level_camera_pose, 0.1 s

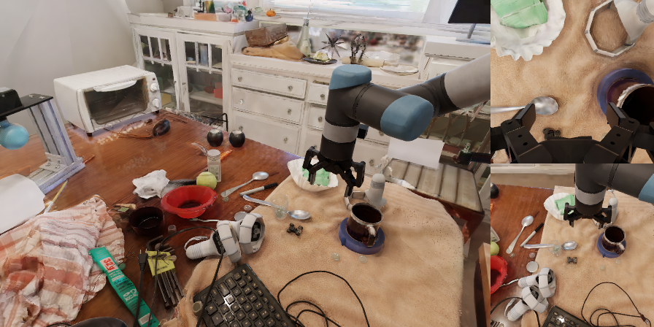R 226 434 563, 5 100 4, 82 -2 -57, 85. Camera 552, 1 54 84, 100 -2 0
R557609391505600504582498443085

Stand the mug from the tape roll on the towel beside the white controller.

R569605380501600501586500449085
